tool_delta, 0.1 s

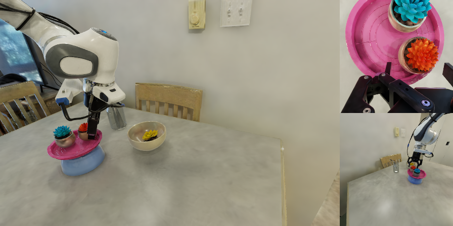R -308 318 527, -39 91 9, -22 -19 96, 85. Camera 428, -3 45 89, 100 7 0

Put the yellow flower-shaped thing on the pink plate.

R484488446506493494499
